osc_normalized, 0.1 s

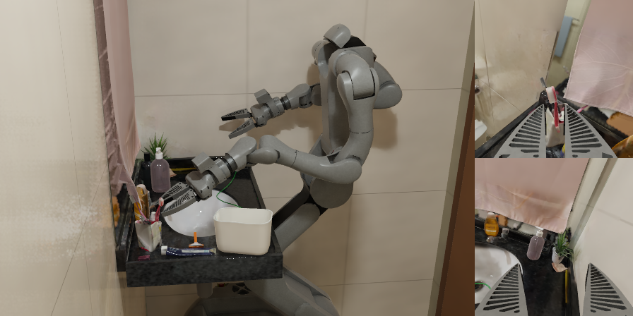R 362 -250 224, 93 3 -36, 14 -95 29, 119. L 611 306 135, 84 37 -40, 49 -84 25, 34. Camera 534 1786 836, -10 -93 -34, -99 10 0

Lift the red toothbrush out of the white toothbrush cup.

[0.000, 0.000, 0.000, 0.000, 0.000, 0.000, -0.98, 0.026, 0.009, -0.013, 0.000, 0.000, 0.000, 0.46]
